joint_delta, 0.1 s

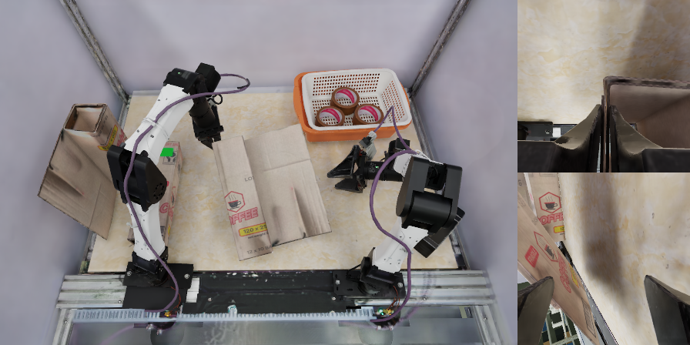R joints -14 103 55 -35 -66 -3, 301 -222 80, 26 88 -40, 4 -42 -91, 86. L joints -20 114 118 -86 5 -35, 344 147 186, 9 -13 -99, 24 -96 15, 7. Camera -176 -26 961, 49 5 -87, 5 -100 -3

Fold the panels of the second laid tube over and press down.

R502507501481495492501 L512627512456499500493
